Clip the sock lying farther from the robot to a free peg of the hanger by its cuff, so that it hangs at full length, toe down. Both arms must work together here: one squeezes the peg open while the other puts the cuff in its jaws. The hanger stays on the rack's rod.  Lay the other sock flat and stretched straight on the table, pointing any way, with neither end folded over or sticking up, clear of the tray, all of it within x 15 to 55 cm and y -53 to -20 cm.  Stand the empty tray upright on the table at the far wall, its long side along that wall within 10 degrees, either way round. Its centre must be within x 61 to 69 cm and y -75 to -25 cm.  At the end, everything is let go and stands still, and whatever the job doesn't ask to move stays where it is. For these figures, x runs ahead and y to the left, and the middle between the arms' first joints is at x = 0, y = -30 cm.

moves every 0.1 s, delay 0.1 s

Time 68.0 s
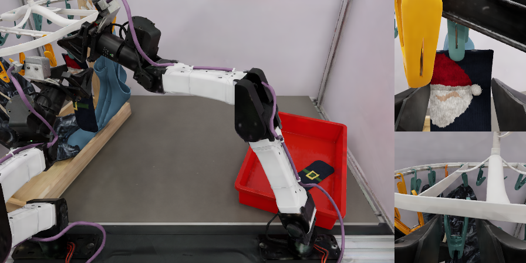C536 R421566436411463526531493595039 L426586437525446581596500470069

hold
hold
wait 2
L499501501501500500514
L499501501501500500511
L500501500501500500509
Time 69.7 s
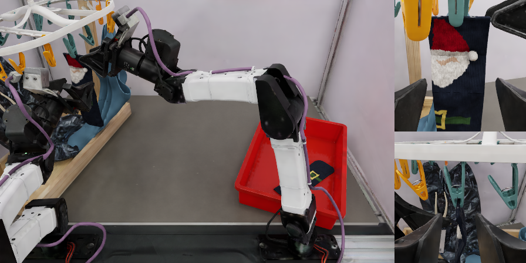C536 R436575433410470530533495594039 L425595431524456586596496471079

R593526506470529490500 L502567483469501498500
R589547508468531487500 L501552485477500498500
R586562509467531485500 L502537486484500499500
R583574509468531484507 L502526493489500499500
R583577509468530484507 L500519498491500499500
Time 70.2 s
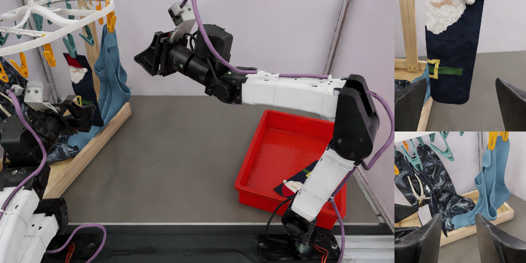C536 R471578432423487563561514578039 L425607424524474593595489472079

R585576509469531486514 L500514501493500500500
R586573508469531487509 L499511501495500500500
R587571504470532489518 L500508501496500500500
R587569500470532490512 L500506501497500500500
R588568498471533491519 L500505500
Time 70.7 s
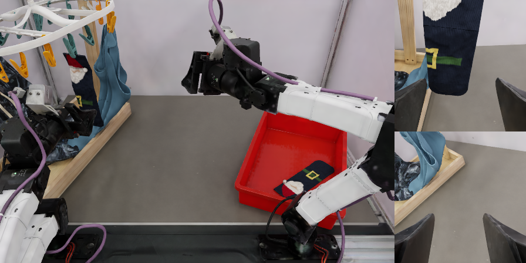C536 R503597436451518585586525545061 L426611424524478594595487472079

R588565498473533491511 L500503500
R587564500474534491514
R585564500475534491507
R584563499476534491510
R583562497476533492506
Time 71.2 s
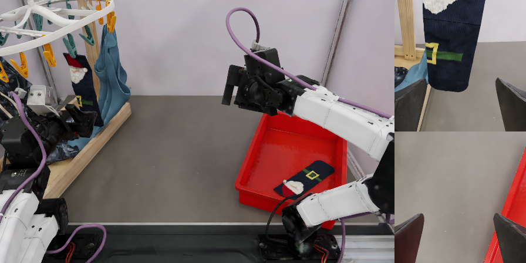C536 R535615439490543590597524499082 L426612424524480595595487473079

R583560493477533493506
R582559491477533494500
R580561485476532496500
R579559480476531498500
R575557473476530500500
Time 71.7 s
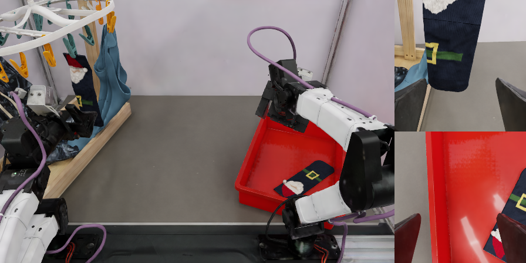C536 R565631441526560575589514458088 L426612424524480595595487473079

R569555469477528503500
R552547469480523504500
R538539470483518504500
R518525477488510503500
R505517483492504502500
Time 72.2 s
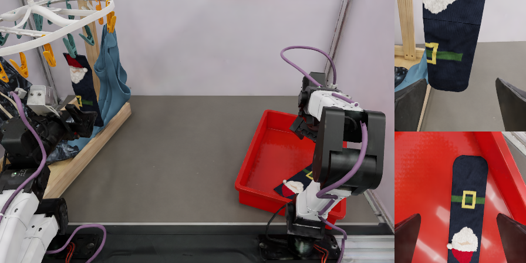C536 R594648433549574545566502424088 L426612424524480595595487473079

R498513487493501502500
R497512488493501502500
R498510489494501502500
R498510489494501501500
R498509489494501501500
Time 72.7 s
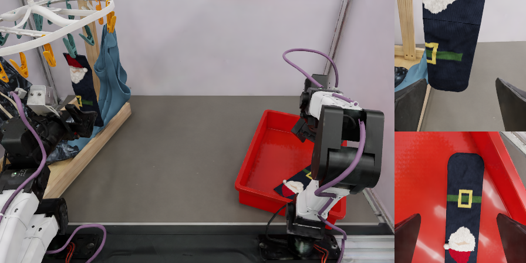C536 R594650432549576543565501424088 L426612424525480595595487473079

R499508491495501501500
R499505494497501501500
R500503497
hold
hold
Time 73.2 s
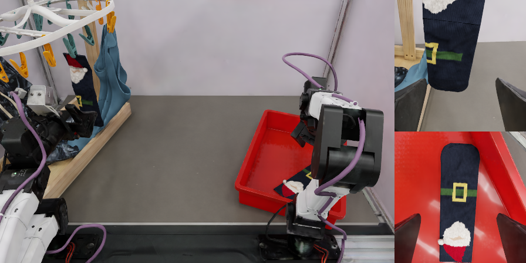C536 R594652429548579539565498424088 L426612424525480595595487473079

hold
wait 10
R505505511504501499500
R510511521507501499500
R516528526507503499500
R520540529507503499500
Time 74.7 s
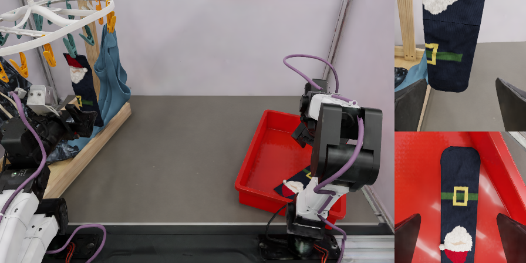C536 R596655431549578539563499422088 L426612424525480595595487473079

R514544521505502500500
R507540515504500500500
R502526512504498499500
R500517511504498499500
R500512508503498499500
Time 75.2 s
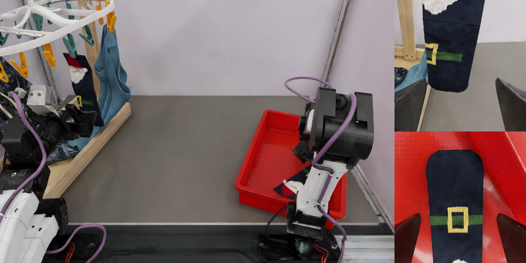C536 R599672432550579535559498419088 L426612424525480595595487473079

R499512505501498500500
R498508504
R498505504
R498502503
R498502502
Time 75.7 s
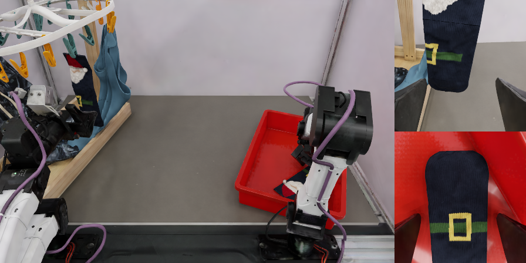C536 R600675433551578536559499419088 L426612424525480595595487473079

R498502502
R498502502
R498502502
R498502501
R498503500
R498502500
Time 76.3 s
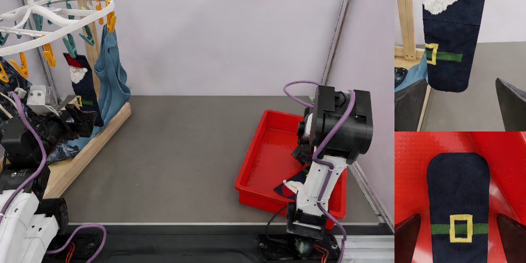C536 R600675434551578537559499420088 L426612424525480595595487473079

R498502499
R498502499
R499502499
R499503499
R499503499
R498503499499500500470
R498503498499500500470
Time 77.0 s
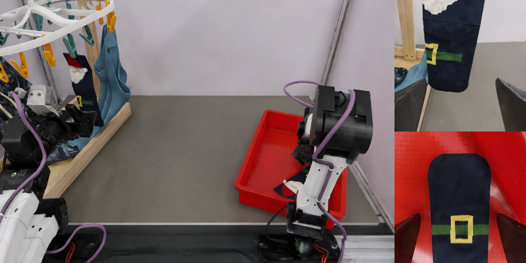C536 R600675434551578538560499420084 L426612424525480595595487473079

R498503497498500501478
R498503496498500501491
R498503496498500501491
R498503497498500501491
R498503497
R498503497
R498503497
R498503496
R498503496
R498503496
R498503497
R498503497
R497498491496500501490
R495493486493499502490
R490478483491496503490
R486463479490492503490
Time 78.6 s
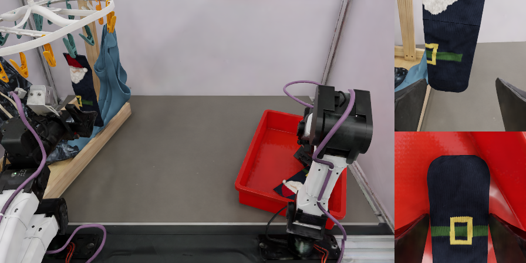C536 R600675434550578537560499420069 L426612424525480595595487473079

R479444481493484502490
R473430487497477500490
R461431489501463499490
R451440488501452499490
R444461483501444499490
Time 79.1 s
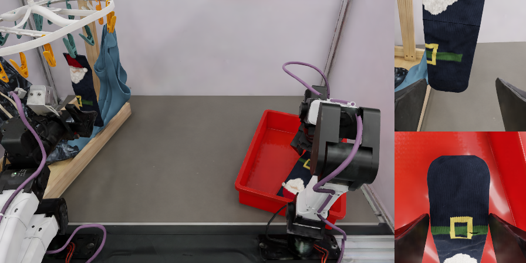C536 R590657430538580546578499437069 L426612424525480595595487473079

R441474483501440499490
R440483483502438499490
R440490480501438499490
R440494478501438499490
R440494477501438499490
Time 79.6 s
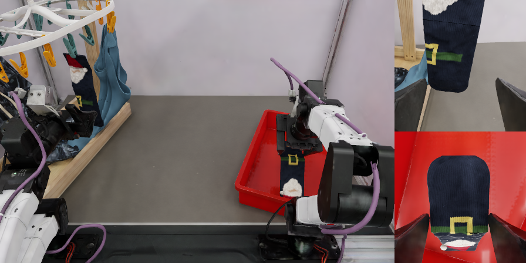C536 R572649426504579561600500494069 L426612424525480595595487473079

R439492483504441500490
R439489488506443501490
R434488507509455503490
R431487524510465504490
R431484542513479507490
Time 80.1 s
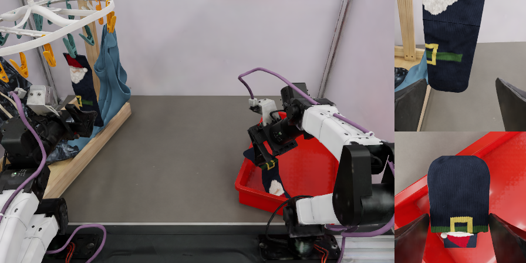C536 R548650420461579547578501563069 L426612424525480595595487473079

R436480556516490509490
R442481562518498511490
R444482564519502512490
R447491562519503512490
R450498559518503512490
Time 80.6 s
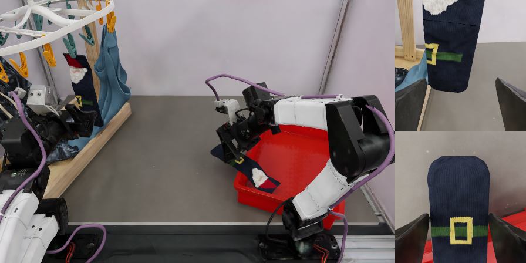C536 R526657433449575542565502576069 L426612424525480595595487473079

R454504554516503511490
R456509550514503510490
R459509544511503508490
R461506541510502507490
R462497542509502507490
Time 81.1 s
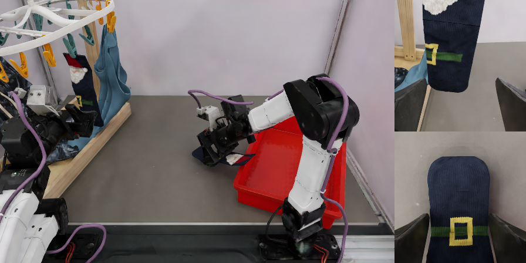C536 R512672445446571545565502576069 L426612424525480595595487473079

R461488545510502507490
R463486542508503505490
R467492535505502502490
R473496527500502498490
R478500521495502494490
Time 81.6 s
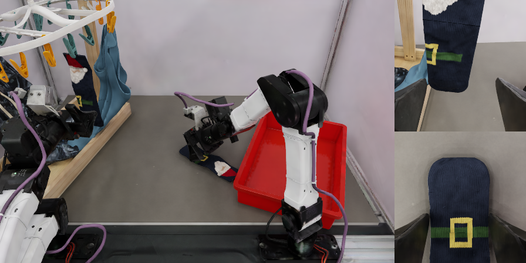C536 R501676456444568547565501576069 L426612424525480595595487473079

R479498519494502493490
R478496518495501494490
R486496510496501495490
R493495504497501497490
R499495499498502498490
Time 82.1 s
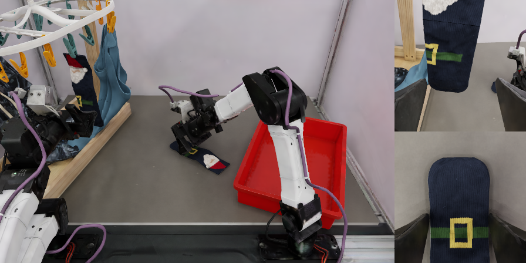C536 R492677464448573545565500576069 L426612424525480595595487473079

R499495499
R499495499
R499495499
R499495499
R499495500
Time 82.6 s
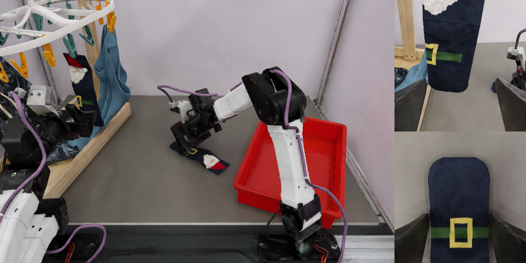C536 R493677464449574544565500576069 L426612424525480595595487473079

R498495501
R498495502
R498495502
R498495503
R498495503
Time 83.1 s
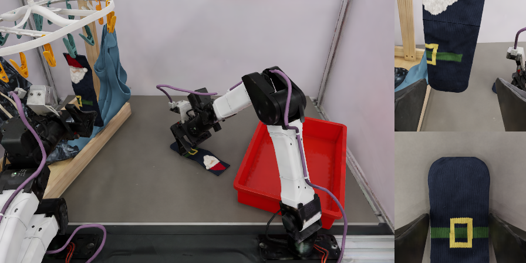C536 R493677464451575544566500575069 L426612424525480595595487473079

R498495503
R498495503
R498495503
R498495502
R498496502
R499496502
R498496502
R498496502
R498496502
R499496502
R499496502
R499496502
R499496502501499501517
R499497502501499501517
R499497501501500501515
R500498501
hold
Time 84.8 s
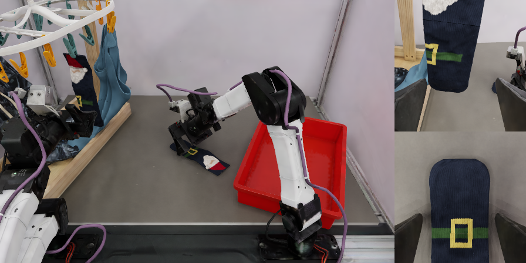C536 R492676464450574544566500575084 L426612424525480595595487473079

hold
hold
R504493495498500498500
R508486491496500497500
R518482482494499494482
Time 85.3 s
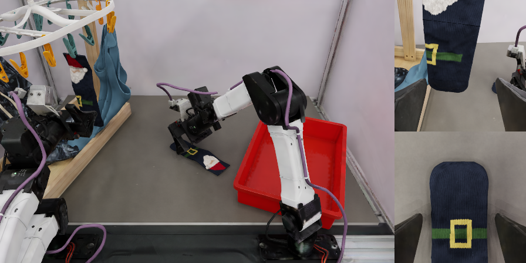C536 R492675464449574545566500575084 L426612424525480595595487473079

R527482475492499492482
R534489470491499490466
R538499466490500489478
R534518470490500490480
R530534474491501490494
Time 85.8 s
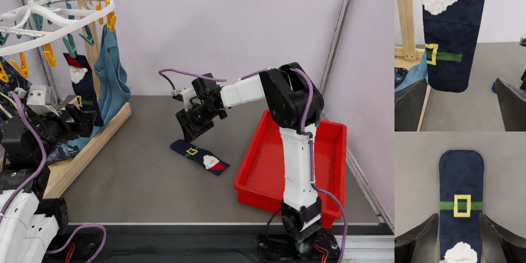C536 R497662459451575544565499576046 L426612424525480595595487473079

R523541481492501492500
R517541486493501493500
R513536492495501494500
R511534494495501495500
R512533494495501495500
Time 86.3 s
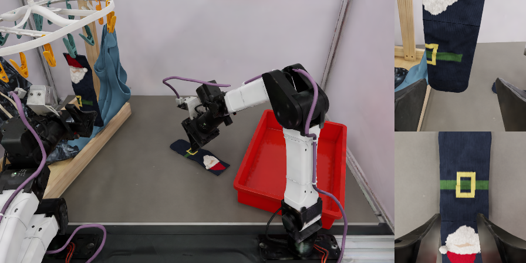C536 R501667454453579540565500576042 L426612424525480595595487473079

R512533493494501494500
R512531492494501494500
R511529493494500494500
R511528492494500494500
R511529492494500494500
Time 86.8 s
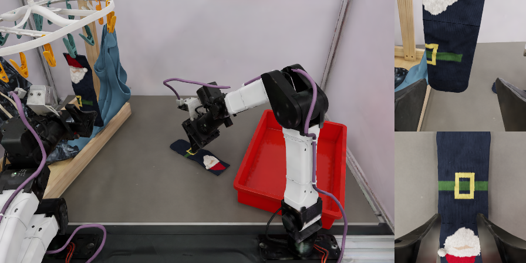C536 R502669454453579540565500576042 L426612424525480595595487473079

R510526492494501495500
R508517494496501496500
R504505498
hold
hold
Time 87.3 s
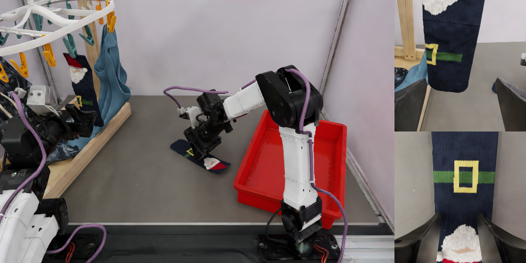C536 R504676452457583536565501576041 L426612424525480595595487473079

hold
hold
hold
hold
hold
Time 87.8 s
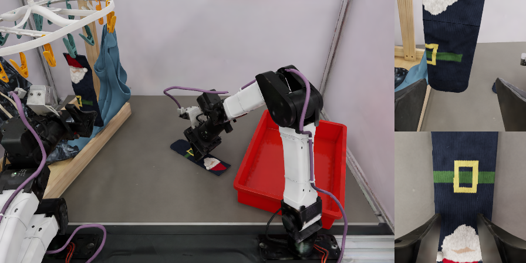C536 R504676452457583536565501576041 L426612424525480595595487473079

hold
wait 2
R505491495497501498500
R510483489494503496500
R519461488492512494500
R524440491492521495500
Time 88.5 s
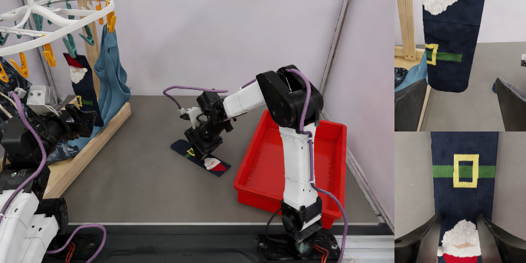C536 R506676450461586534566501575041 L426612424525480595595487473079

R534428500495534496500
R544431504496544496500
R558457502493550495507
R565480498491552494507
R568496494489552493511
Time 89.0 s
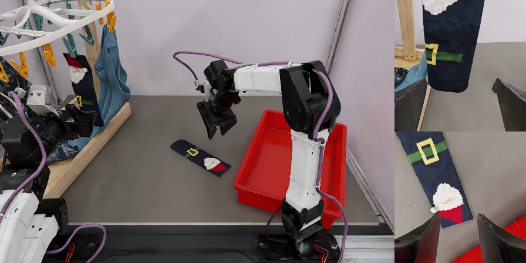C536 R517654453478588541588499548043 L426612424525480595595487473079

R568499494490552493506
R564496498492551493509
R561496501493549494505
R549500503495539495506
R537504504495529496500
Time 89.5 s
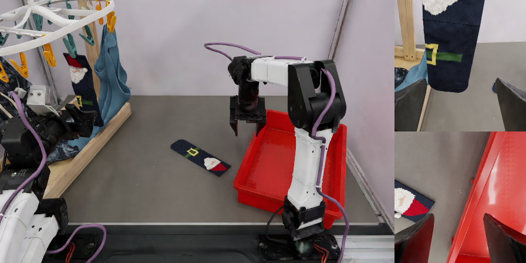C536 R545652453512594532598492485058 L426612424525480595595487473079

R520505502497517497500
R509502503498510498500
R502501502500505499500
R500500502500504499500
R500501503500503499500
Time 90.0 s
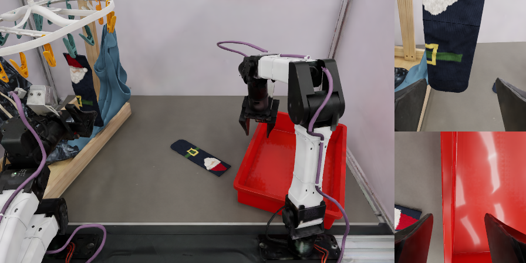C536 R553653453520594526594489467060 L426612424525480595595487473079

R500501502
R500501503
hold
hold
hold
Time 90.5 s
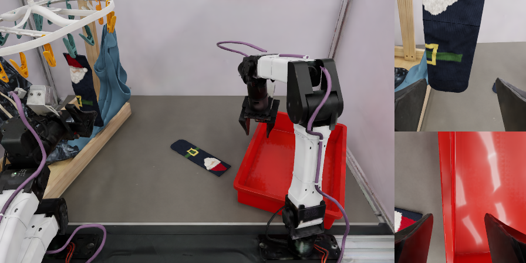C536 R553654453522594525593488465060 L426612424525480595595487473079

hold
hold
R495510503502501501495
R492521507505502502495
R490536506504502501486
R490549503503501501489
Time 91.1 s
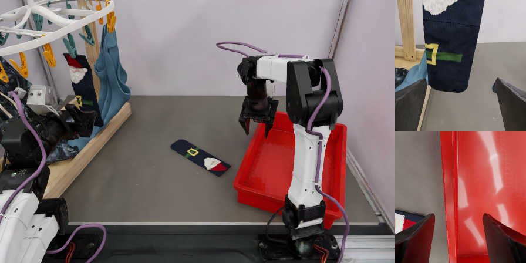C536 R552655454522594526592489463054 L426612424525480595595487473079

R494550498500500500484
R498546495499500500491
R499530498500500500494
R499517501
R499508503503500501464
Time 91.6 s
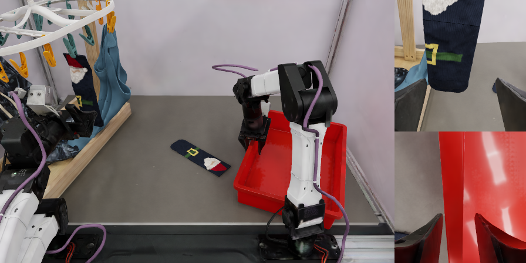C536 R551671452523595523592487463037 L426612424525480595595487473079

R499505501502500501464
R500505499501500500477
R500505498501500500489
R500505498501500500489
R500505498500500500489
